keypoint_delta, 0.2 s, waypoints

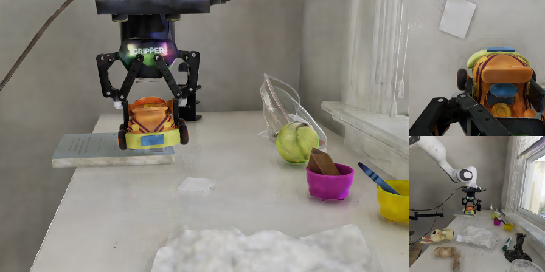R -75 148 712, 3 100 -2, -99 2 -13, 65. Camera 220, 0 23 97, 100 0 0

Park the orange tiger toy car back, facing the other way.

R515491459455501488535497521
